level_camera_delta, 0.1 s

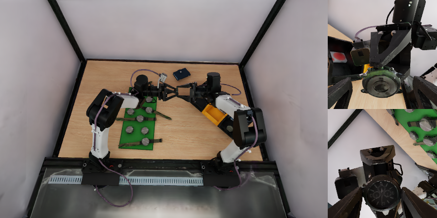R 105 770 551, -95 24 19, 4 71 -71, 47. L 85 770 549, 100 1 0, 0 -61 -79, 74. Camera 972, 3 87 50, 100 -3 0

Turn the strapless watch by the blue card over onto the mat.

R500500500500500500490 L499499500501501500463
